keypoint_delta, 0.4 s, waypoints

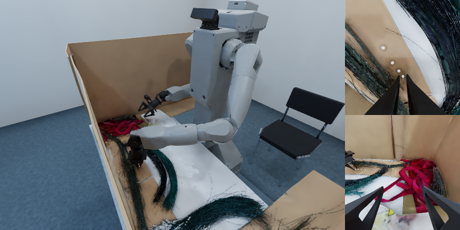R -223 688 1032, -76 37 -54, -58 0 82, 89. L -195 800 648, -1 100 3, 100 1 3, 15. Camera 821, 0 56 83, 100 0 0

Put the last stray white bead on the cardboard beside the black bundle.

R500500500498500504503500497 L533450509519499501484499500
